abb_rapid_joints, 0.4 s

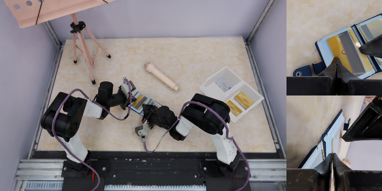R joints 53 120 35 63 -3 -93, 298 46 17, 50 77 -38, 21 32 92, 3. L joints -19 101 32 38 35 19, 338 97 33, 47 -77 -42, -85 -52 1, 0. Camera -158 15 962, 48 3 -87, 1 -100 -3
T_ROB_R: MoveAbsJ [52.6,120.1,34.7,62.9,-3.5,-92.9], vmax, fine, tool0;
T_ROB_R: g_MoveTo 2.9;
T_ROB_L: MoveAbsJ [-19.4,100.6,32.2,38.0,35.3,18.7], vmax, fine, tool0;
T_ROB_L: g_MoveTo 0.0;

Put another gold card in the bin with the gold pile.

T_ROB_R: MoveAbsJ [52.7,118.5,33.2,62.6,-3.3,-92.9], vmax, fine, tool0;
T_ROB_R: g_MoveTo 0.0;
T_ROB_L: MoveAbsJ [-19.2,100.7,32.5,37.0,35.1,19.0], vmax, fine, tool0;
